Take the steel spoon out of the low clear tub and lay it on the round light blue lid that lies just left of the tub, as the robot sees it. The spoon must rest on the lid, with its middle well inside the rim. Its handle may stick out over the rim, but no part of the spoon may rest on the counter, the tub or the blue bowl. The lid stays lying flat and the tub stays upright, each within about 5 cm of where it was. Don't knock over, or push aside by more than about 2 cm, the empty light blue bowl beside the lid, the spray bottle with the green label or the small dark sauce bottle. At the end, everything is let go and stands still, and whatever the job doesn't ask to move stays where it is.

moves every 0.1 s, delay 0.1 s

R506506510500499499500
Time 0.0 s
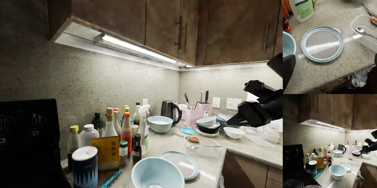C506 R582535337466563570590500544087

R513512520500497497500
R523524536500493494490
R530532547500490492490
R533536553500488490481
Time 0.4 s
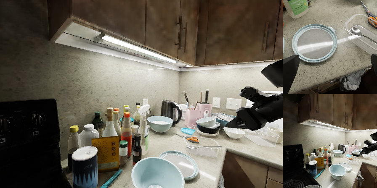C506 R589542347464565567587496550076

R533535553500487489487
R532535553500486489476
R531536553500486488492
R529538553500487488477
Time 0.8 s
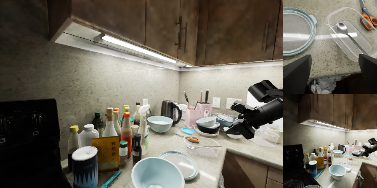C506 R603557368462571560575485565043

R528539553500487489494
R523541550500489491486
R519541546500490492500
R508531531501494494495
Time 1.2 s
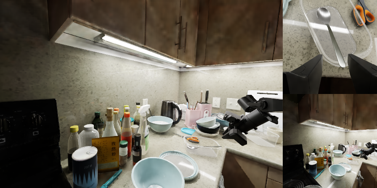C506 R613574388462576553560476577023

R501521517500497497500
R498510507
R499502503
hold
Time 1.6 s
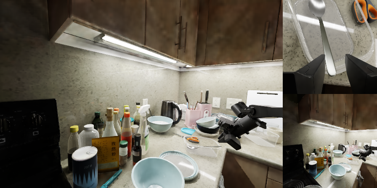C506 R614582395463578551555474580022

hold
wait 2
R496506503499498500500
R493513506497498500500
R488520509494496499500
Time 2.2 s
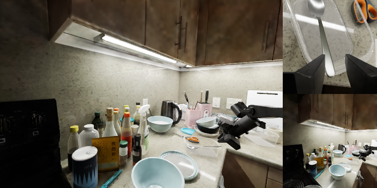C506 R614583396462578550554475580022

R485525510492495499500
R487523509494495500500
R490522508496497500500
R494515506
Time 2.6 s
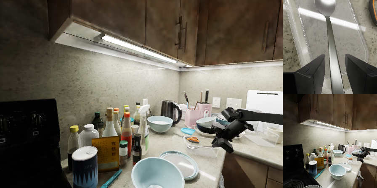C506 R608592399460582541549482585022

R496510504
R498506501500500500478
R500504500500500500478
R500501500500500500490
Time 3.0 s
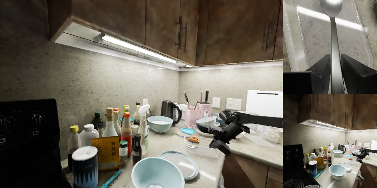C506 R607596400460582540548482586010

R501501499499500500491
R501502500499500500491
R501501500500500500491
hold
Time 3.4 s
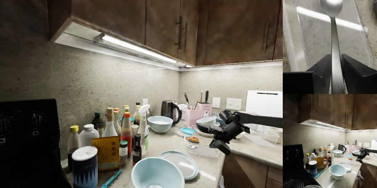C506 R607596400460582540548482586009

hold
hold
hold
R499490499501501499491
R498479499503502499491
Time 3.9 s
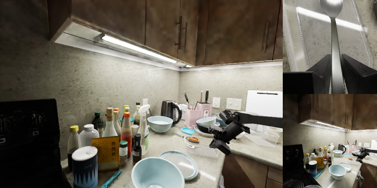C506 R607596400460582540548482586009

R486466490502502502491
R473457482501501505491
R461467473502502508491
R455481468503503509491
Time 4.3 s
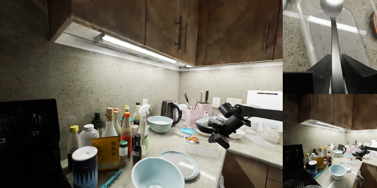C506 R600583395458580542551482584009

R452492465503503510492
R452498465502502511491
R453504465503502510491
R453510465503502509491
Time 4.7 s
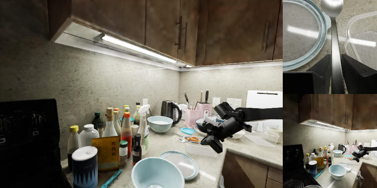C506 R581581382450573546557487581009

R458516469503502507491
R463521473502502505492
R477519484502501503491
R488516491
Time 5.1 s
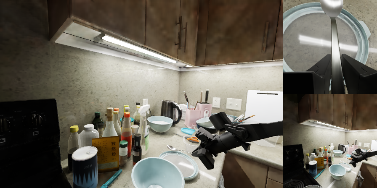C506 R564590369446568550560490579009

R497506498
hold
R499498500
R499498500
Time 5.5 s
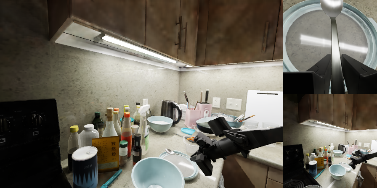C506 R564591369446567550560489579009

R499498500
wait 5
R499506500499501500492
R497513499498501501492
R497518499498501502492
R498521499498502502492
R499518500
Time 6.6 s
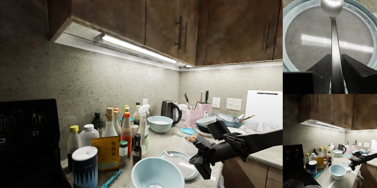C506 R563596368445567550561491579009

R499515500
R499509500
R500507500
R501503500
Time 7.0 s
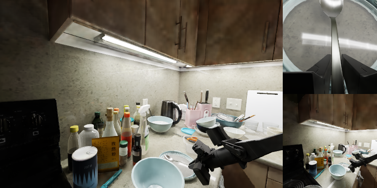C506 R562601368445567550562492578009

R501502500
hold
hold
R500501500499500500515
R500501499499500500515
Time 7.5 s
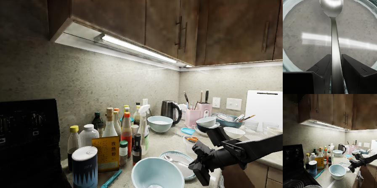C506 R562601368445567550562492578009

R500500500500500500515
hold
hold
hold
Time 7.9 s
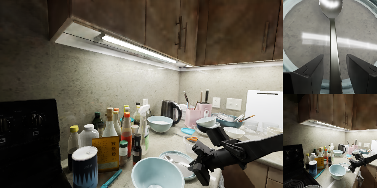C506 R562601368445567550562492578024

hold
R501492499500500500505
R502484499500500500505
R505471496500500500521
R507462494500500500517
R510461491500500500520
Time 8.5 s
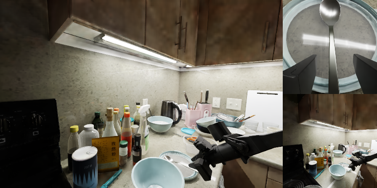C506 R564594367445567550562493578044

R511463490500500500511
R509474492500500500506
R506484494
R503494497
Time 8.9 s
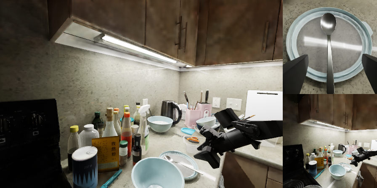C506 R567581364445567550562493578059

R500497499
hold
hold
hold
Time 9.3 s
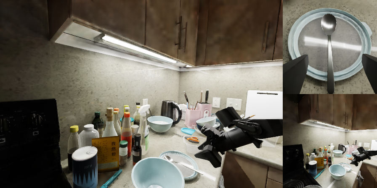C506 R568580364445567550562493578059

hold
hold
hold
hold
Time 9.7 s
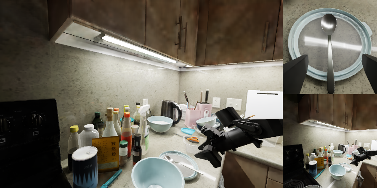C506 R568580363445567550562493578059

hold
hold
hold
hold
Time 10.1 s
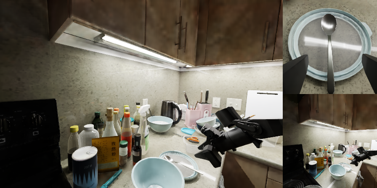C506 R568580364445567550562493578059

hold
hold
hold
hold
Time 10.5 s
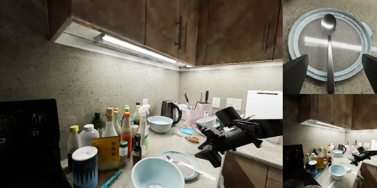C506 R568580364445567550562493578059

done
